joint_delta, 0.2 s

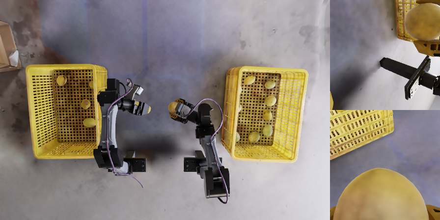R joints 6 95 38 10 -53 -33, 329 -47 281, 33 83 -45, 89 -43 -13, 55. L joints 3 120 94 -84 48 25, 339 103 322, -20 -75 -62, -14 -61 78, 81. Camera 489 -1 1500, -14 0 -99, 0 -100 0

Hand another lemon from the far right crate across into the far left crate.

R531517504579476509494 L480515513503549492499
